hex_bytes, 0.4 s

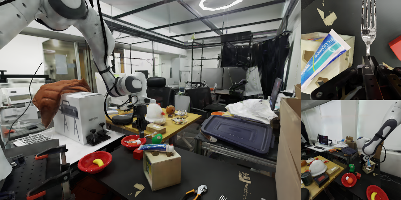R -54 342 743, 4 96 -27, -40 26 88, 7. Camera 519, 0 19 98, 100 2 0

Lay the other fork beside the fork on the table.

70F5BA7137577D1B6CFFF
